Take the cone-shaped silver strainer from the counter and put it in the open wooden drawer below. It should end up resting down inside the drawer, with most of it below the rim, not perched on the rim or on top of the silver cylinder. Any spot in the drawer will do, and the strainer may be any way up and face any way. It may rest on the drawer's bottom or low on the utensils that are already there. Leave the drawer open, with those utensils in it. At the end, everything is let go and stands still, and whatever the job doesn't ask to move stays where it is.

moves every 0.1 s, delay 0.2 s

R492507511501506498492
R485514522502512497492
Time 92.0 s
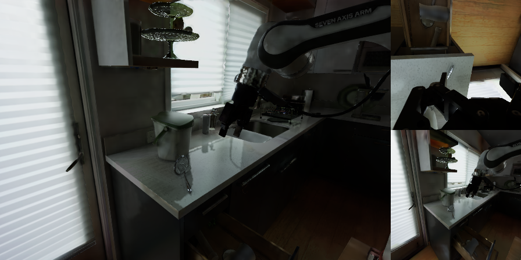C516 R525553400470595496436477427089e637486326

R480517529503514496495
R476519536504516495493
R473519540504518495493
R474516539504518495495
R473517540504518495493
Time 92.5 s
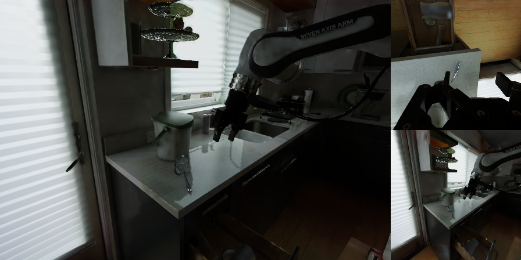C516 R520559405473596501426480435076e632486329

R472517542504519495493
R474515539504518496495
R472517541504518496492
R472518542504519496492
R473517540504518496495
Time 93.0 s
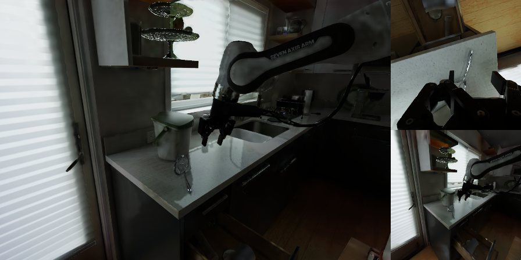C516 R512566417481598510413488452065e620486339

R472518541504518496493
R471519543504518496493
R472520543504517497500
R473523543503517497495
R474524543503516496495
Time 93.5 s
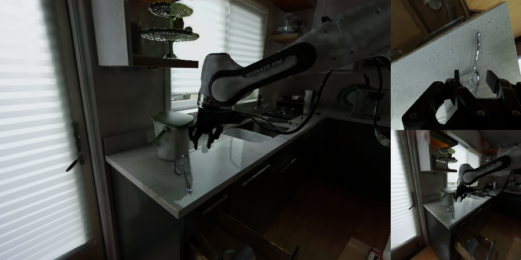C516 R504574430490598518404496472051e608489350

R476523540502515496500
R481517531502512497500
R484514526501510497500
R489511523501508497500
R491509521501507497500
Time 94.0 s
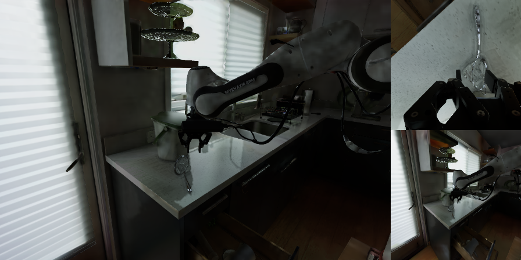C516 R496584442496597522401499488046e597496361

R493508519502506497500
R494507516502506497500
R495505513501505497500
R496504511501505497500
R497503511501504498500
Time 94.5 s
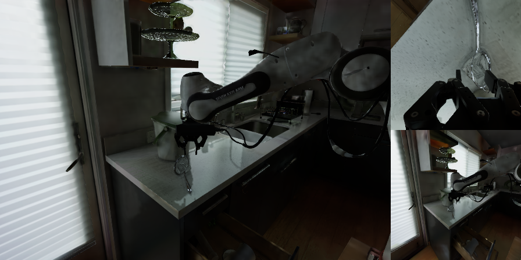C516 R493589448499597523400501494046e591501366

R497503511502504498500
R498503511502504498500
R498501508501504498500
R499500506501503498500
R500498504501502498500
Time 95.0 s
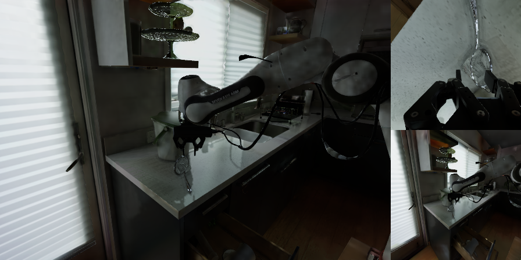C516 R492591451501597524400501497046e589503369

R501497503501502498500
R501497503501502498500
R502497503501502498500
R501498503
R500499502
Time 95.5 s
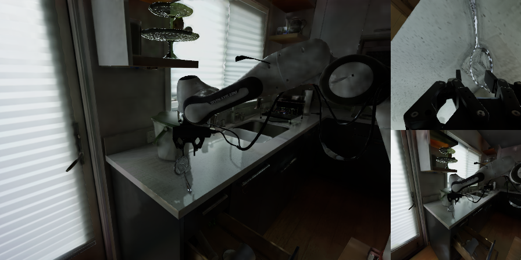C516 R492591452501597524400502499046e588504369

hold
hold
hold
hold
hold
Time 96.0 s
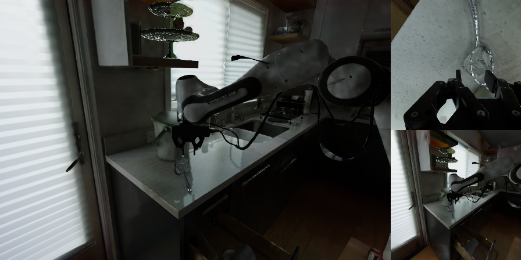C516 R492591453503597524400503500046e587505369

hold
R498512501
R496522502500499500500
R494529504
R493527505
R493524506
R494519507501498502500
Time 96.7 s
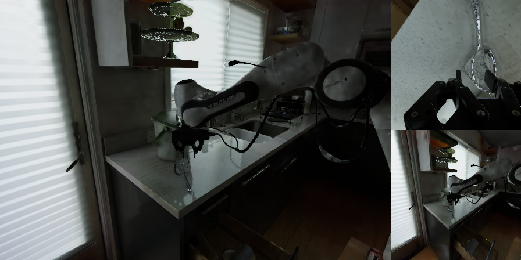C516 R492596452505597523400505500046e586506370

R495514507501498503500
R495512506502499503500
R495510505502499503500
R496510505501499502500
R496510504
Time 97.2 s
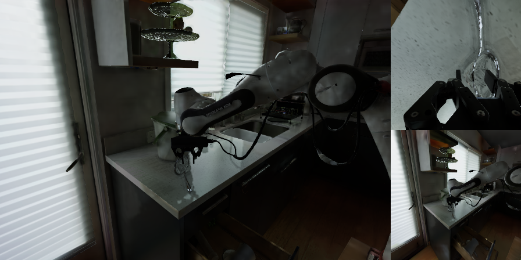C516 R491603454505597523400505499046e584509372

R496511504
R496508504501499503500
R495505504502499503460
R496502503502499503460
R496501502501499503460
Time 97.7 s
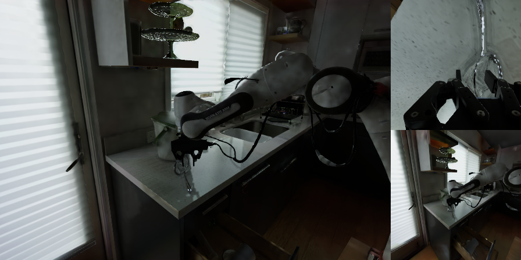C516 R491606455505597523400505499044e583510373

R497501502501499503467
R497501502501499503476
R498501501501499502485
R500502499500499501493
R501502498500500500493
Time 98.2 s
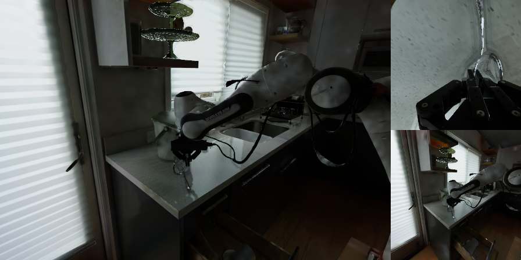C516 R490606456503597524400504499007e583510373

R502502498500500500493
R502502498
R502502498
R502502498
R502502498
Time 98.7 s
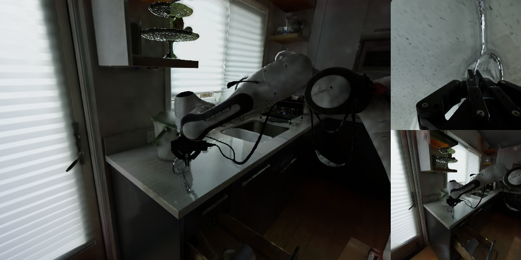C516 R489606456502597525400503498007e583510373

R502502498
R502502498
R502502498
R502502498
R502502498
R502502498
R502502498
R502502498
R508479494
R513457491499499499493
R525452485499497499493
R536452478499494499493
R545460473498491499493
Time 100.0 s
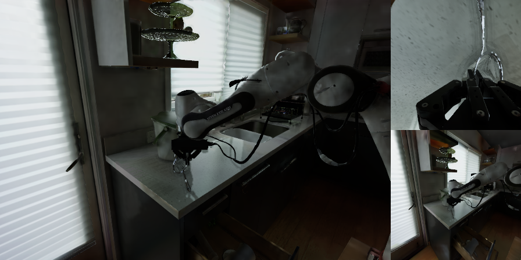C516 R490603455502597526400502498007e585508372

R538473476497493499493
R539483476498491500493
R538489475498490501493
R542493473498488501493
R534491478499490501493
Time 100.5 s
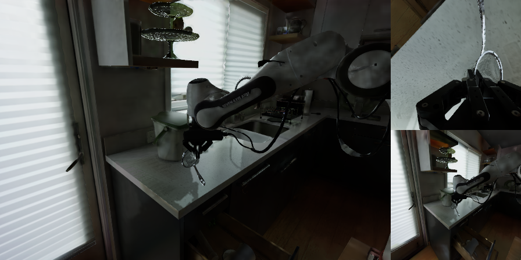C516 R503593449502597526400504491007e595498364

R535489477499490502493
R536488475499489502493
R540489473499488502493
R532488479500490502493
R533488479500490502493
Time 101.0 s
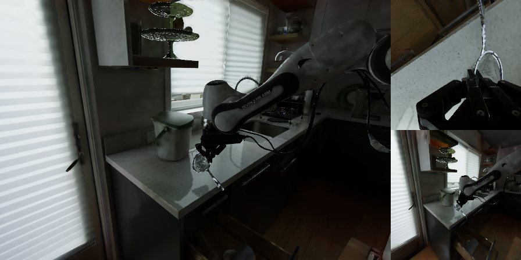C516 R516595441499597524402504481007e605491355

R535489478500489502493
R539490477500487502493
R531489482500490501493
R532492482501489501493
R532495481501488502493
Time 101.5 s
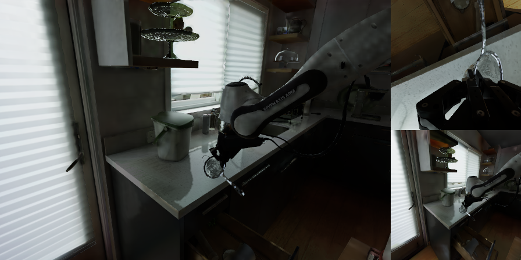C516 R529595433496597523405504470007e615487346

R536500480500487502493
R528497485500490502493
R526503486501490502493
R523509487501489502493
R525516486501488502493
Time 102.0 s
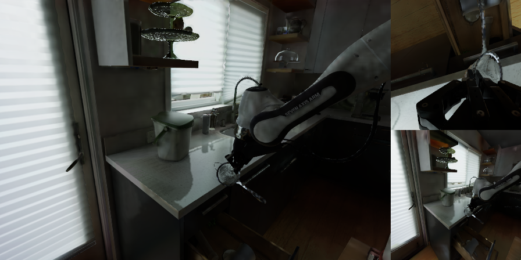C516 R542599426494597522409504459007e624485338

R519511490501490502493
R514515493501491502493
R510519495501491502493
R509527496501490502493
R506520499501492502493
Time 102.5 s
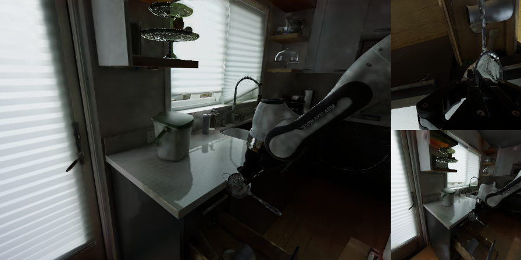C516 R552608421491597521413503450007e628485335

R502525503500493501493
R499529506501493501493
R497536508501493501493
R497529509501494500493
R498532511501493500493
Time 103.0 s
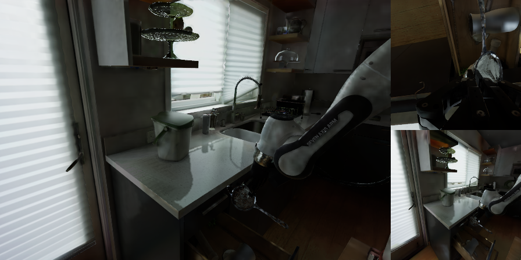C516 R556620417488597521417502444007e625485338

R498534513501493500493
R499540514501492499493
R499532514501494499493
R495535518501494499493
R491537522501495500493
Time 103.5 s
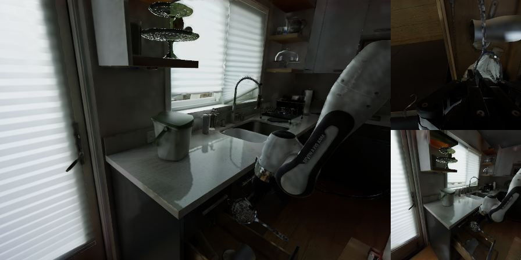C516 R558634415487597519420501439007e616487349

R488540525502496500493
R486533525501497500493
R481529527
R477523528
R476519530
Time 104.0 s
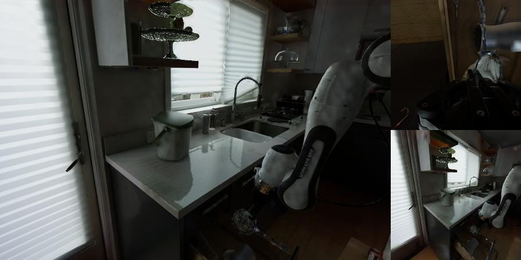C516 R559647416486597519424501435007e606492361

R476516528
R478514525
R479512522
R480510521
R481508520
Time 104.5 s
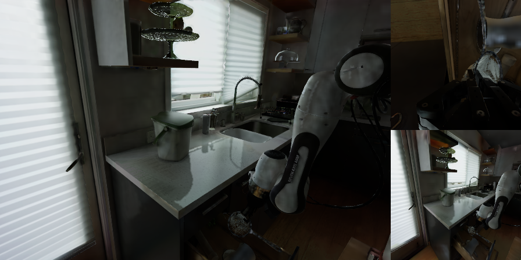C516 R555654421486597518424501435007e600497368

R481508520
R482507519
R483506518
R484504516
R485502515
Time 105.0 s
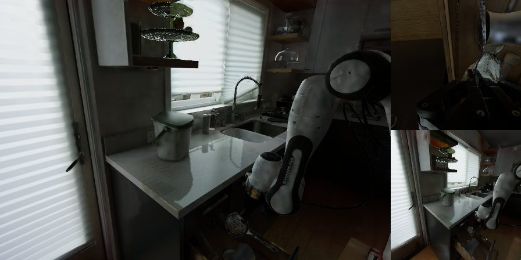C516 R553657423486597518424502434007e597500371

R486501514
R486500513
R487500513
R489500511
R493501507
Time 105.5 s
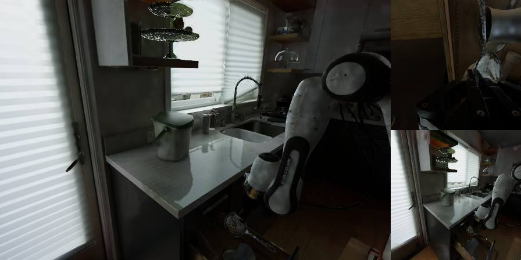C516 R551657424486597519424502434007e596501372

R497501503
hold
R502500499
R502499499
R502499499
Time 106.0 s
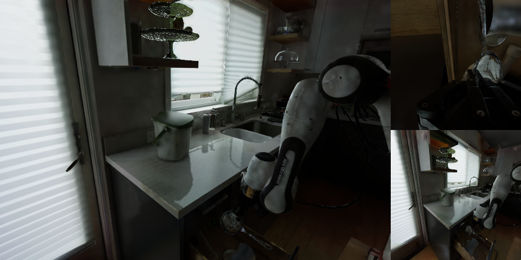C516 R548658427485597520425502434007e594502373

R502499499
R502498499
R501498499
R501498500
R501498500
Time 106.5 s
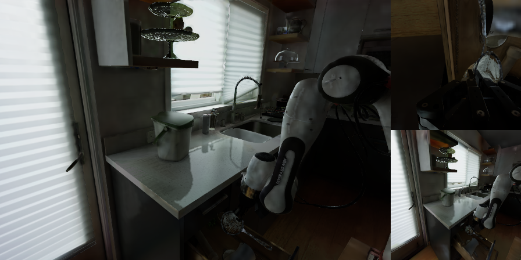C516 R549658427486597519425502434007e594502373

R501498500
R501498500
R501498500
R501498500
R501498499
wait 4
R500512500500499500493
R498523502
R496534504501498500493
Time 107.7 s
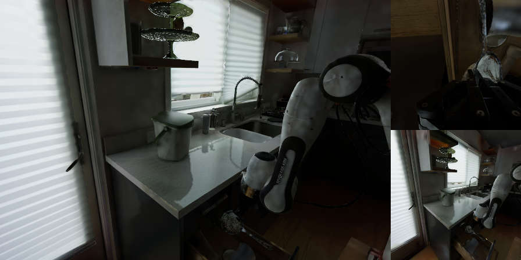C516 R549658427486597519424502434007e594503373

R492543507502497501493
R488546511502497501493
R487546515503497501493
R486542518503497501493
R486536519503498501493
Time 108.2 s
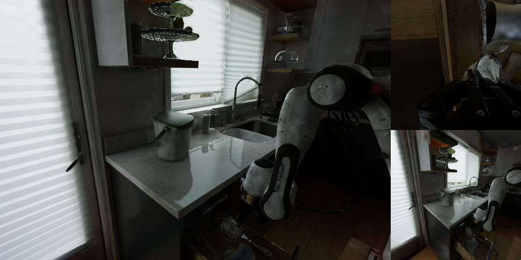C516 R549666425486597518425501434007e590508377

R487528517503498501493
R488524515503498501493
R489521513503498501493
R490520511503498502493
R491519509503498502493
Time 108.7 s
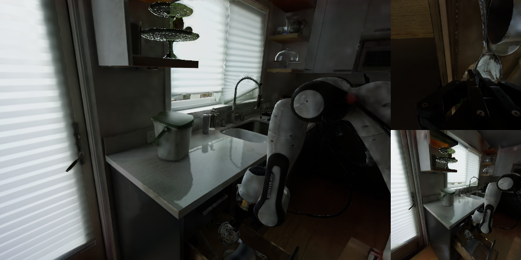C516 R546675429486598518426502433007e584516382

R492519508503498501493
R492519507503498501493
R492519508503498501493
R493517508503498501493
R494515507503498501493
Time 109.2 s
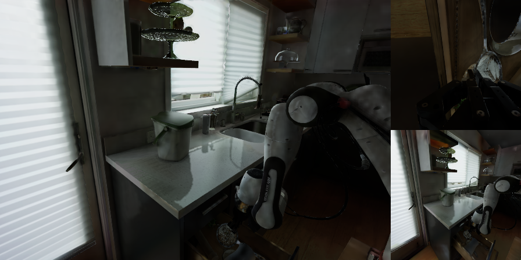C516 R545679430486597518426502433007e583519384

R495512507503498501493
R495510506503498501493
R495509506503498501493
R495509506503498501493
R497509505502498501493
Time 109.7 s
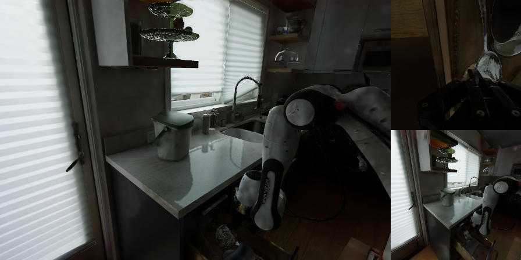C516 R544680430486597518426502433007e581521385

R499507504
R500504503
R501501503
hold
hold
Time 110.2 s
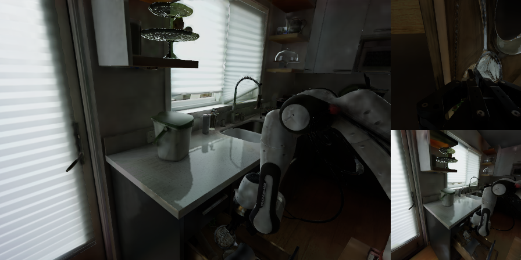C516 R543683432484597520427502432007e579524386

hold
hold
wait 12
R501500499500501500517
R501500499500501500517
R501500499500500500516
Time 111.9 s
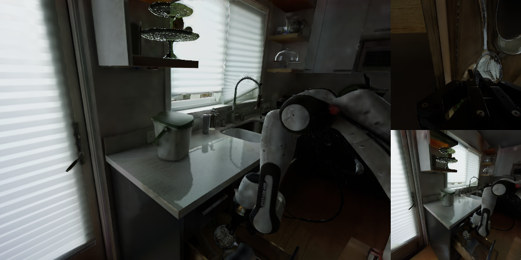C516 R543683432484597520427502432007e579524386

R501499498500500500507
R500499499
hold
hold
hold
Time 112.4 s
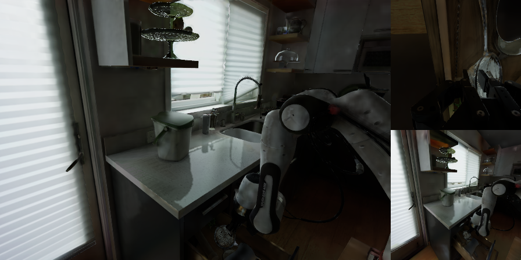C516 R544683432485597520427502432024e580523385

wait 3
R502480495
R505461491
R508442485500500500517
R512429480500500499517
R515421474499499499537
R516418470499499499528
R517418467499499499540
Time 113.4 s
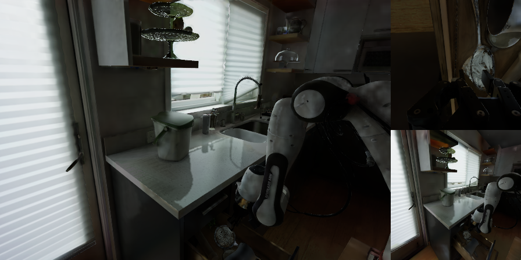C516 R545670430484597521426502433040e586513379

R519418467500499499536
R517440476500499499527
R514462484500499499518
R510482492500499500510
R506494497
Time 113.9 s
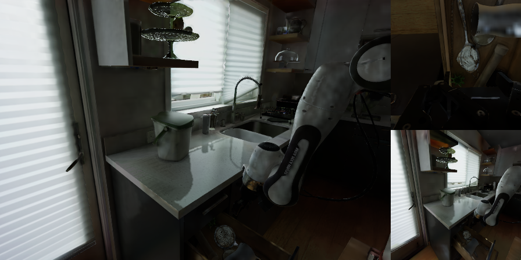C516 R549644421485597520426502432084e603494362

R503499500
hold
R499499502
R499499502
R499499501
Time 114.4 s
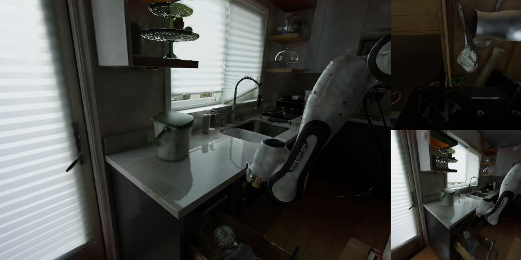C516 R551642419485597520427502432089e607491358

R499499501
R499499501
R499499501
R499499501
R499499501
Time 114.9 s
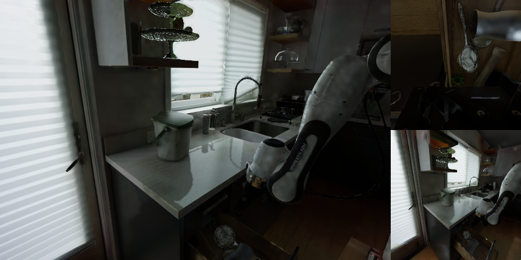C516 R551641419485597520427502432089e607491358

hold
hold
hold
hold
hold
